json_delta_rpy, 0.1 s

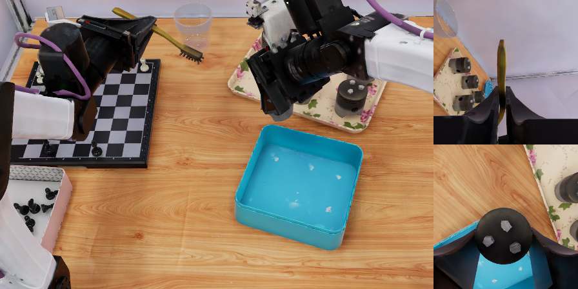R 354 -29 144, 48 48 -73, 70 -71 -1, 56. L 449 198 222, 96 -29 -1, -4 -15 99, 7. Camera -245 9 765, 62 8 -78, 6 -100 -5

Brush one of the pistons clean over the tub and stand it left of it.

{"right": {"position": {"x": -14.5, "y": -2.7, "z": -4.8}, "rotation": {"roll": -0.2, "pitch": 0.4, "yaw": -0.2}, "grip": 0.47}, "left": {"position": {"x": -7.9, "y": -21.7, "z": -0.9}, "rotation": {"roll": 0.0, "pitch": 0.0, "yaw": -2.8}, "grip": 0.00}}
